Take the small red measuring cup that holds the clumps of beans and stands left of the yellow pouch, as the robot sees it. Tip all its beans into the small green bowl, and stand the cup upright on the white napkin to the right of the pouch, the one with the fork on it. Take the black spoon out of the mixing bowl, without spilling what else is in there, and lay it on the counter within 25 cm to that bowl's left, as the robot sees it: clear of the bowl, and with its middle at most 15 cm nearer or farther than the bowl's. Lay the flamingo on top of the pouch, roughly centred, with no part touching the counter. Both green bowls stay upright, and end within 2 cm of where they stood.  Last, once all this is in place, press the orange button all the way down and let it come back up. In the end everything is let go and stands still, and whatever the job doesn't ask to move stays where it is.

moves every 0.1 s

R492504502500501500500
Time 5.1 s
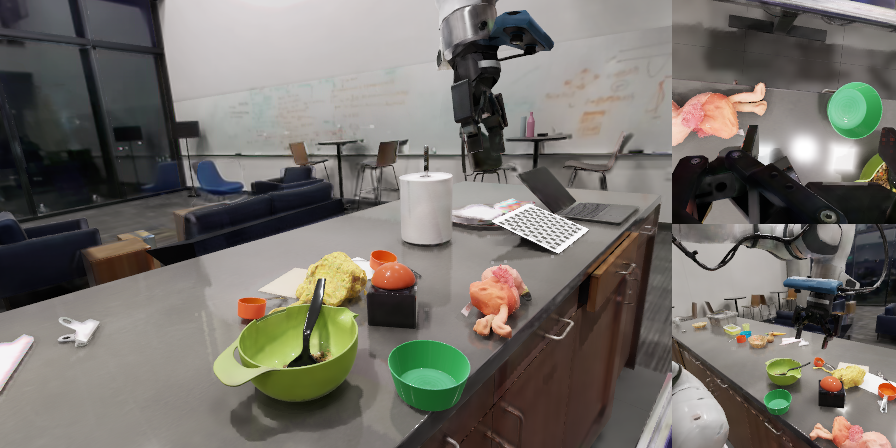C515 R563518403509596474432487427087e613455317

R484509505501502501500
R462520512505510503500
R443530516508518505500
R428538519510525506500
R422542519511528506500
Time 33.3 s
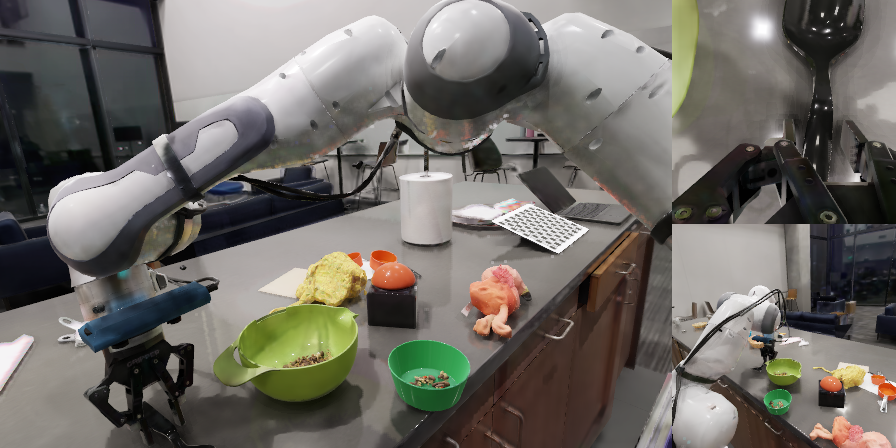C515 R438598358523595481433502425039e535493357

R503466500500502500500
R503446500500504501500
R509426502501510502507
R515415504500515503507
R533419512500518503510
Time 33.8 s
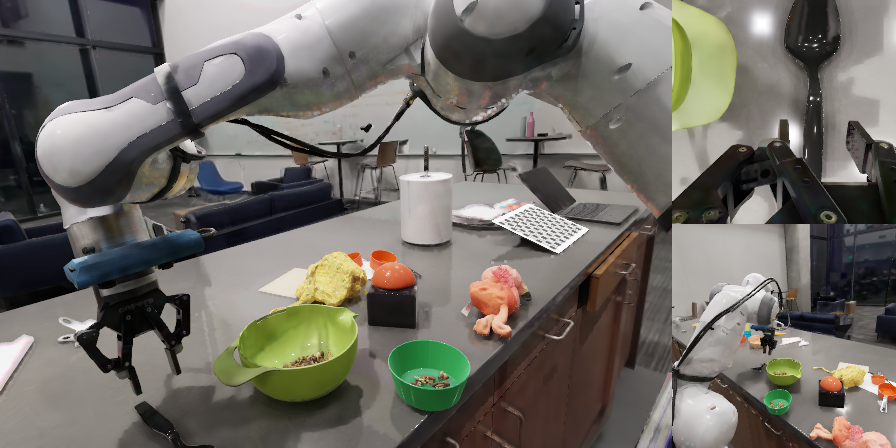C515 R439576360519597483427503432047e542484355

R551430519500520503505
R570454527501521502509
R583475532501521502505
R588497535502521503508
R590511535503521503505
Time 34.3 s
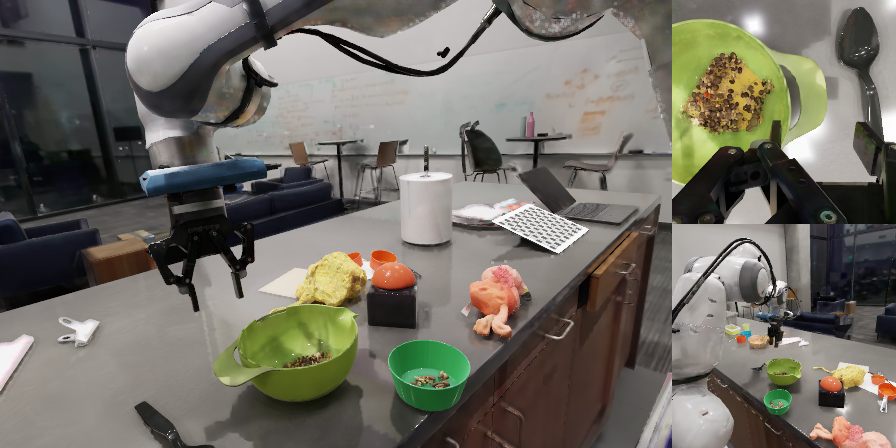C515 R458559372514597482414503449057e561466351

R590518534503521504510
R588520533503520504505
R587519533504520505510
R585517533504519505505
R584516533504519505509
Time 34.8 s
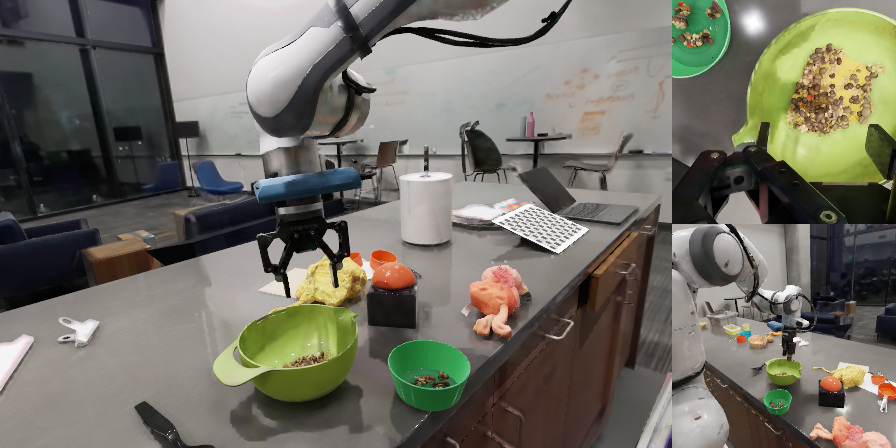C515 R492565390509598484403505477073e581456340

R582516533504518505505
R581516533505518505508
R579516534505518505505
R578515534505518505509
R577515535505517505505
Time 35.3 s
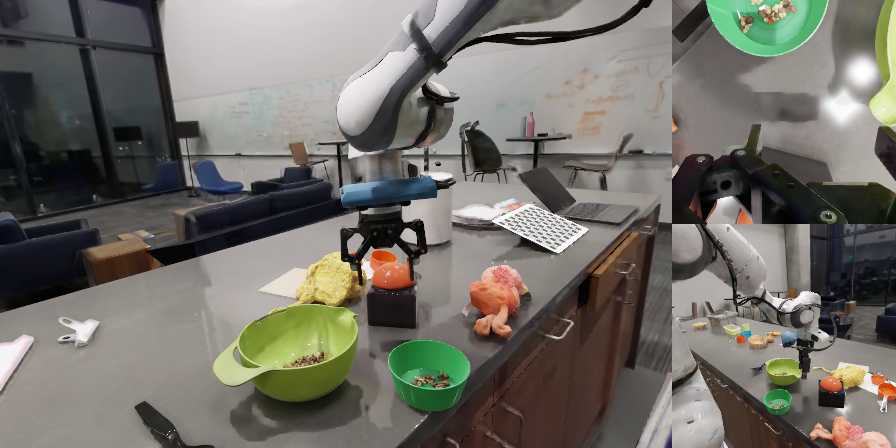C515 R520570403504599488400504501083e592453332

R578513537505517504500
R578512538506517503500
R579509540506517501500
R580507541507516500500
R579504541507516500500
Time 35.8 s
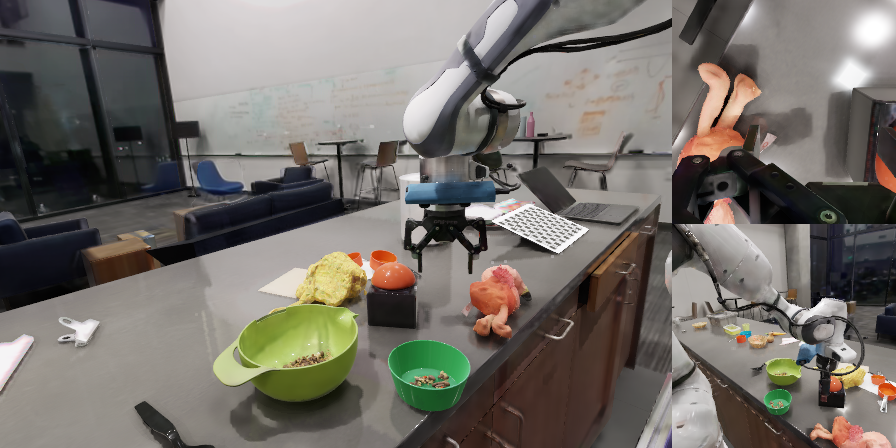C515 R553574420499600493404501529086e598453329

R579502542507516499500
R578500541506515499500
R576498541505514498500
R559498533504509499500
R544498528503504499500
